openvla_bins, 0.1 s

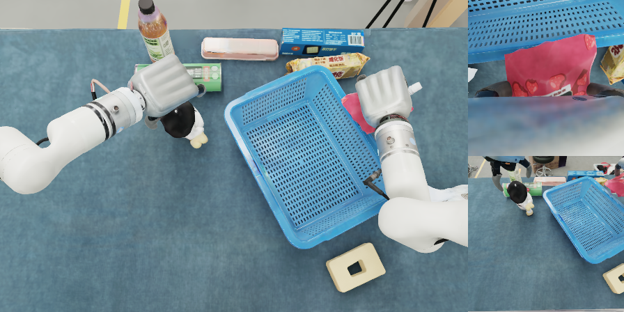R 292 -97 740, 27 15 95, -33 -92 23, 82, tips -14 82 133, -26 156 142, -30 80 95, -44 83 74, -59 83 63. L -116 -93 703, -2 27 96, 78 -59 19, 94, tips 0 74 138, 10 159 145, 25 82 91, 38 85 75, 54 87 61. Camera 841, 2 -27 -96

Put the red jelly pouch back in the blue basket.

117 129 130 130 134 123 87 128 128 128 128 128 128 128 128 128 128 128 128 128 128 128 128 128 128 128 128 128 255 128 128 128 128 128 128 128 128 128 128 128 128 128 128 128
